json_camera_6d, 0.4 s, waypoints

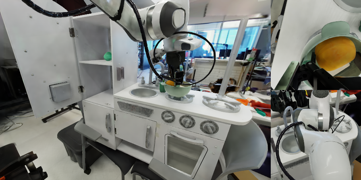R 185 -19 508, 17 85 51, 6 -52 85, 72. Camera 209, 2 -95 -32
{"arm": {"position": [0.185, -0.019, 0.508], "rotation": [-0.984, 0.117, 0.137, 0.057, -0.521, 0.852], "gripper": 0.072}}

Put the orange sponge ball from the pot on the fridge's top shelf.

{"arm": {"position": [0.187, -0.018, 0.510], "rotation": [-0.981, 0.124, 0.148, 0.062, -0.523, 0.850], "gripper": 0.015}}
